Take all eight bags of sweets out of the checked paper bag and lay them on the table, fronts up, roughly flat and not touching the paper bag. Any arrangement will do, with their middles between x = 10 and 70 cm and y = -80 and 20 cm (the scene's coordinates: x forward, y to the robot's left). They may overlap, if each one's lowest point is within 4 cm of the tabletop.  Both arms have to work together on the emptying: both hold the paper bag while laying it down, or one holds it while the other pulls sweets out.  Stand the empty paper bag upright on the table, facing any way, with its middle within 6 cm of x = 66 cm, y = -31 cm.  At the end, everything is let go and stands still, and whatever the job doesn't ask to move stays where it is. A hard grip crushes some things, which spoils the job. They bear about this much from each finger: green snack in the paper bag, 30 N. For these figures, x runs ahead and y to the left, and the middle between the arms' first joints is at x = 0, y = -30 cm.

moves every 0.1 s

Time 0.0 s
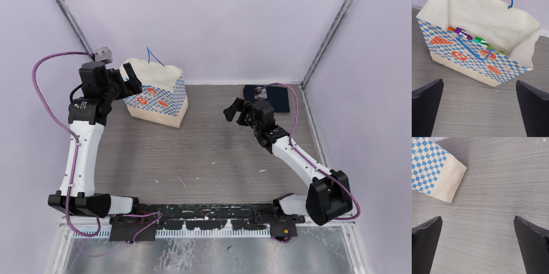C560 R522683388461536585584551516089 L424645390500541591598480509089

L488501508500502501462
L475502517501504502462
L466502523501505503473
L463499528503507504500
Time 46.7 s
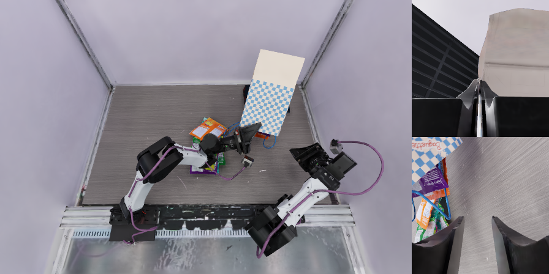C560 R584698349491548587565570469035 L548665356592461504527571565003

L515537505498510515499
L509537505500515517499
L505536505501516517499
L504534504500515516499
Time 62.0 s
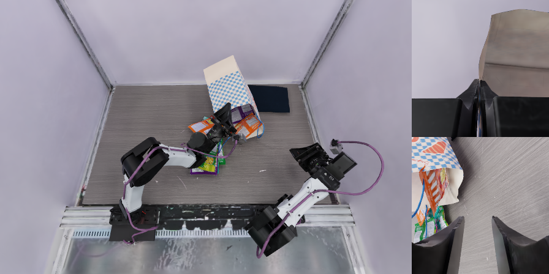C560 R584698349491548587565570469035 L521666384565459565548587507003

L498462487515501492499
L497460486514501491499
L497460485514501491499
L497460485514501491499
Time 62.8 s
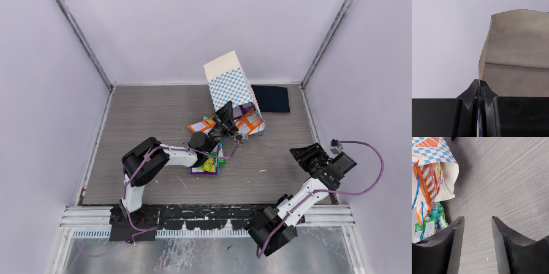C560 R584698349491548587565570469035 L522663383564456563547587513003

L493475489508502491499
L491476490507502491499
L490478492507501491499
L489478493507500490499
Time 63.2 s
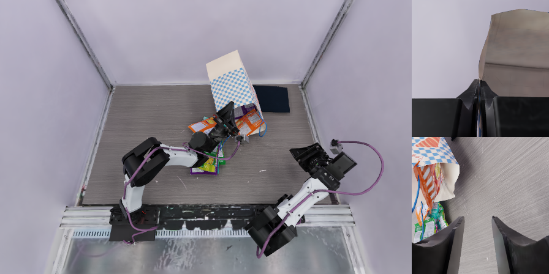C560 R584698349491548587565570469035 L523662382566456561547587513003

L488478493506500490499
L488478493506500490499
L488478493506500490499
L488478493506500490499
L489478493506500490499
L488478493506500490499
L489478493506500490499
L489478493506500490499
L489478493506500490499
L488478493506500490499
L488478493506500490499
L489478493507500490499
L489478492507500491499
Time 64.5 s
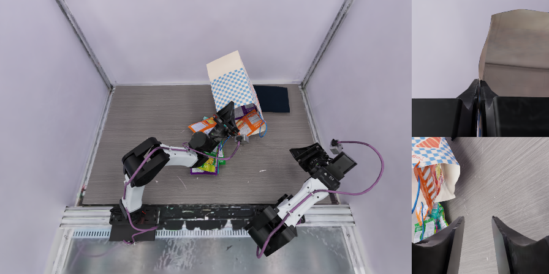C560 R584698349491548587565570469035 L523662382566456560547587513003

L489478492507499491499
L489478492507499491499
R500500500501490481510 L495471505503499496499
R500500500503480463510 L500465518498499502499
R501500500503479460507 L502465519497500504499
R504498499505475451500 L508466529492500511499
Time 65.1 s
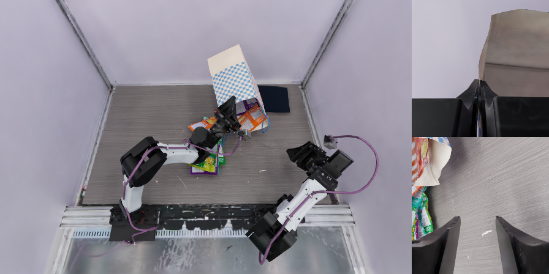C560 R582698348489548587583552482044 L524654384565454560549586513003

R507499499506473444500 L511475535488499517499
R507498499505477450500 L514490533487500519499
R507499499505475447500 L517499536483500523499
R508501499505474443500 L519506538481500526499
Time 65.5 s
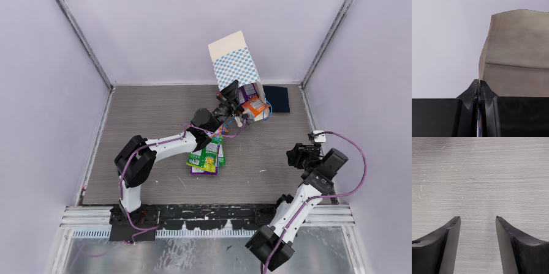C560 R581698347490546588599508508044 L527643393568463563541591509003

R508503499503477451500 L517510534481500524499
R507505499503476447500 L516508535481500524499
R509507498503475444500 L518517539480500527499
R507508498502478451500 L519529537480500527499
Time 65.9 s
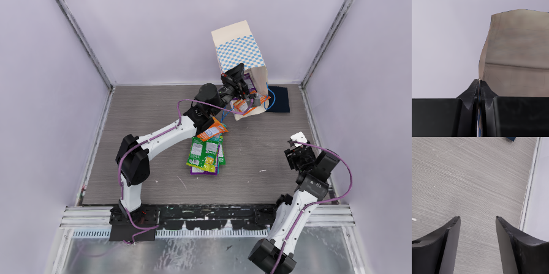C560 R581700346490546588586459531044 L531630401572475565531595502003

R507506498503475445500 L514544528482500523499
R508506499503472440500 L508557518484499521499
R492503504506474448500 L507560513485499518499
R477498510508477461500 L505550512488499515499
